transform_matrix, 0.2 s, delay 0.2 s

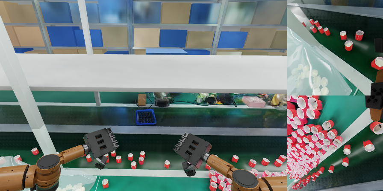R 603 -253 81, 9 -39 -91, -100 -2 -10, 48, tips -97 -76 147, -101 -122 153, -78 -141 151, -37 -90 43, -19 -109 35. L 641 230 83, 18 37 -91, 97 -22 10, 10, tips -100 82 141, -98 115 144, -50 96 129, -37 91 43, -18 109 35. Base. Camera 90 3 751, 89 0 -45, 0 -100 1
right matrix: -0.022 -0.995 0.095 0.603 -0.919 -0.017 -0.394 -0.253 0.394 -0.096 -0.914 0.081; gripper: 0.048; thumb: -0.097 -0.076 0.147; index: -0.101 -0.122 0.153; middle: -0.078 -0.141 0.151; ring: -0.037 -0.090 0.043; little: -0.019 -0.109 0.035
left matrix: 0.164 0.971 0.176 0.641 0.902 -0.220 0.370 0.230 0.398 0.098 -0.912 0.083; gripper: 0.010; thumb: -0.100 0.082 0.141; index: -0.098 0.115 0.144; middle: -0.050 0.096 0.129; ring: -0.037 0.091 0.043; little: -0.018 0.109 0.035
base: 0.000 0.000 0.000

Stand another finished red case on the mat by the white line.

right gripper: 0.047; little: -0.019 -0.109 0.036
left matrix: 0.236 0.950 0.204 0.560 0.890 -0.295 0.347 0.184 0.390 0.100 -0.916 0.080; gripper: 0.008; index: -0.098 0.116 0.144
